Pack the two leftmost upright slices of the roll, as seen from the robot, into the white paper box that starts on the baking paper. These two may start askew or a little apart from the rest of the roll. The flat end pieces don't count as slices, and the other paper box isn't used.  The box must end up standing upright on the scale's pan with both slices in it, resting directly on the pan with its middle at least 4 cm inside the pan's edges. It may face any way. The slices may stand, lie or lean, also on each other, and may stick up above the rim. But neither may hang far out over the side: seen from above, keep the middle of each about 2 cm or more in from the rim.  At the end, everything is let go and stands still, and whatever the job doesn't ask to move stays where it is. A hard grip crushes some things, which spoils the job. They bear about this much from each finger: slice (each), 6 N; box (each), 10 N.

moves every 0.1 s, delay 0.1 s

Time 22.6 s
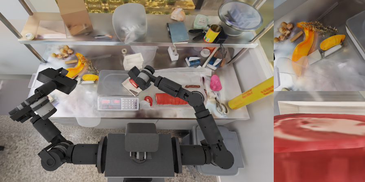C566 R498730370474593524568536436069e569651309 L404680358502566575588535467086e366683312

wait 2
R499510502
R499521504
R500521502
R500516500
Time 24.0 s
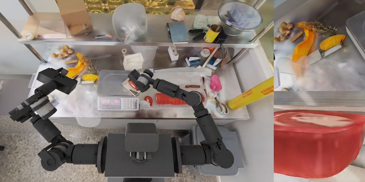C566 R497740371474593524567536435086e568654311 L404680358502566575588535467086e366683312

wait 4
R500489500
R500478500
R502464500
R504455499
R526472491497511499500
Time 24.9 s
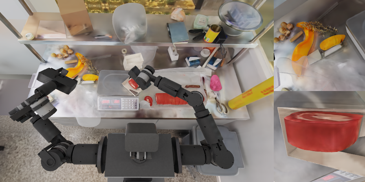C566 R498729372474593525567536435086e570650309 L404680358502566575588535467086e366683312

R547493483493521497500
R558504483493524496500e525471487
R559509482493525496500e524474486
R560511482493525496500
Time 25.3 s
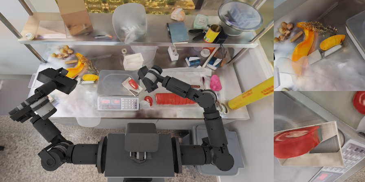C566 R517726364485596522547526416086e577640304 L404680358502566575588535467086e366683312

R560512481492524496500
R554518482493523497500
R548523484493523497500
R529533490496512498500
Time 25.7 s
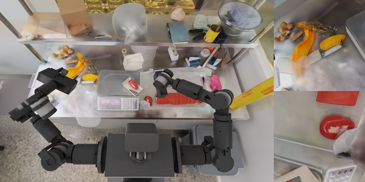C566 R541734356497599514514514402086e586634301 L404680358502566575588535467086e366683312

R512541496
R504537498
R502529499
R500515500
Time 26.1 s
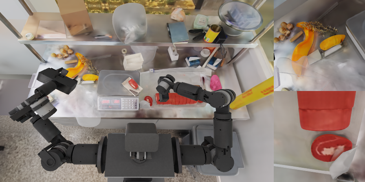C566 R546748355499599512507512401086e587636304 L404680358502566575588535467086e366683312

R500505500
hold
hold
R500511500500501500500
R499522501
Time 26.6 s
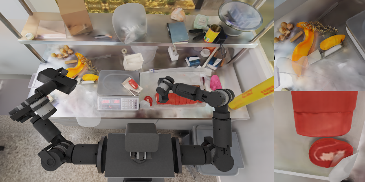C566 R546752355499599512507512401086e586638305 L404680358502566575588535467086e366683312

R500524500
R500522500
R500520500
R500519500
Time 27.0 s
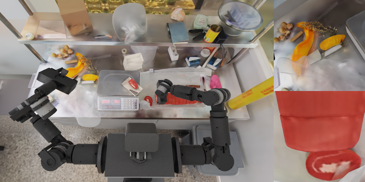C566 R546761355499599512506512401086e583642308 L404680358502566575588535467086e366683312

R500519500
R500519499
R500510499500501500482e503507506
R500502500500501500482e505503504
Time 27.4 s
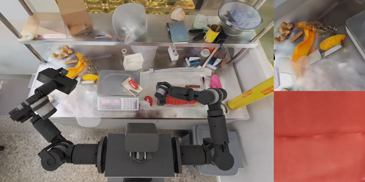C566 R546768355499599512506512401081e581646310 L404680358502566575588535467086e366683312

R500500501500500500493
hold
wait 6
R499491500
R499481499
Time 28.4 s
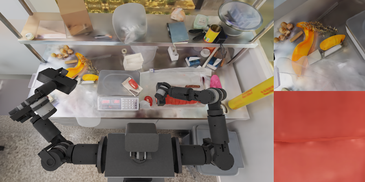C566 R546768355499599512506512401069e582646310 L404680358502566575588535467086e366683312

R499469500501500500500
R499461501503500500500
R499450501504500501500
R500442501504500501500e516472478
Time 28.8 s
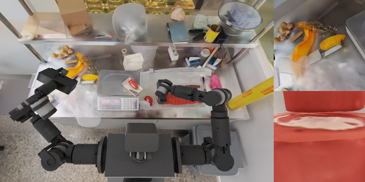C566 R546754355499599515506515401069e585639305 L404680358502566575588535467086e366683312

R500439501505500500500
R500439501505500500500
R490443503505498501500
R480447505506495501500
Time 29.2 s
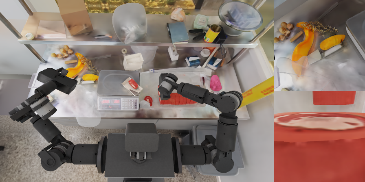C566 R545729355499598521507521402069e590629296 L404680358502566575588535467086e366683312

R463467507505486502500
R450486509504478502500
R445498510503477501500
R444501510503479501500
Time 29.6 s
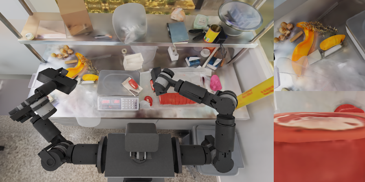C566 R529717359490596527528529408069e586629296 L404680358502566575588535467086e366683312

R445503510503479502500
R445502510503478502500
R446502509503479501500
R447503508502480501500
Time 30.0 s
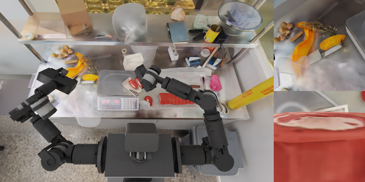C566 R505717364479594527556534424069e575639302 L404680358502566575588535467086e366683312

R464510504501487501500
R482518502500494501500
R493510501
R498502500
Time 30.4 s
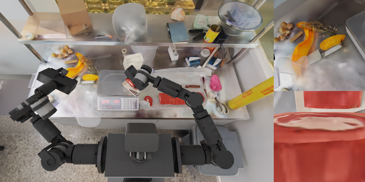C566 R492721366474593525567536435069e568650308 L404680358502566575588535467086e366683312

hold
hold
R500511499
R499523498500499500500
R500531499
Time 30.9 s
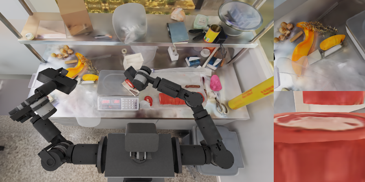C566 R491724365473593525568537436069e568651309 L404680358502566575588535467086e366683312

R501532501e498503500
R501527500e494501497
R500519500
R500514500
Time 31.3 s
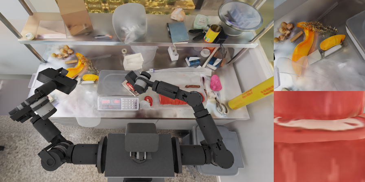C566 R492736366473593525568537436069e568653310 L404680358502566575588535467086e366683312

R500512500
R500507500
R500502500
hold
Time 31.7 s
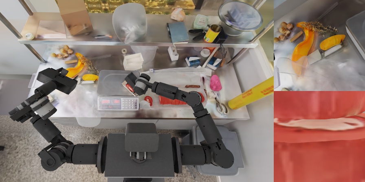C566 R492740365473593524568537436069e568654310 L404680358502566575588535467086e366683312

hold
R500500500500500500517
R500500500500500500517
R500500500500500500505
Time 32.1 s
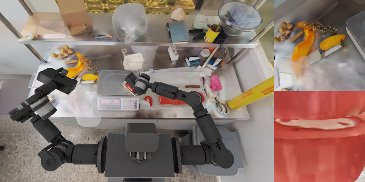C566 R492740365473593524568537436083e568654310 L404680358502566575588535467086e366683312

hold
hold
hold
R500488500
R500477500501500501500
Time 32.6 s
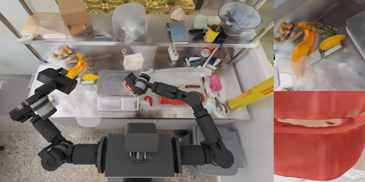C566 R492739365473593525568537436086e568653310 L404680358502566575588535467086e366683312

R499462500502500502500
R500452500502500502500
R508451505
R517454510e503480486
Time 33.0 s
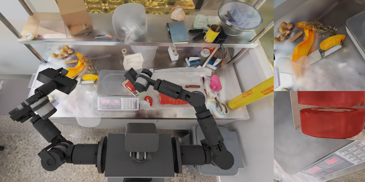C566 R492723365471592527567539437086e570647307 L404680358502566575588535467086e366683312

R530464517499500499500e503486490
R540473522498501498500
R535482519497501498500
R526488513497500498500
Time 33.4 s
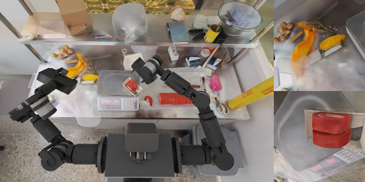C566 R505709373473593525568537437086e572643305 L404680358502566575588535467086e366683312

R512495506e493502497
R502499501e495499496
hold
hold
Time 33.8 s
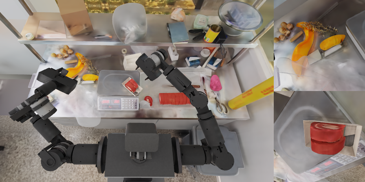C566 R510707376474594523568535436086e570645305 L404680358502566575588535467086e366683312

hold
hold
hold
hold
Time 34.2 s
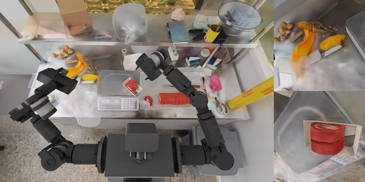C566 R510707376474594523568535436086e570645305 L404680358502566575588535467086e366683312

hold
hold
hold
hold
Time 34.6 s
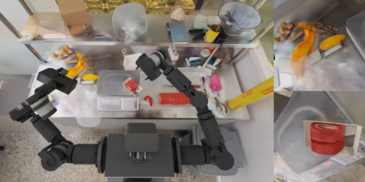C566 R510707376474594523568535436086e570645305 L404680358502566575588535467086e366683312

hold
hold
hold
hold
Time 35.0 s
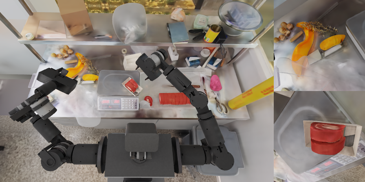C566 R510707376474594523568535436086e570645305 L404680358502566575588535467086e366683312

done
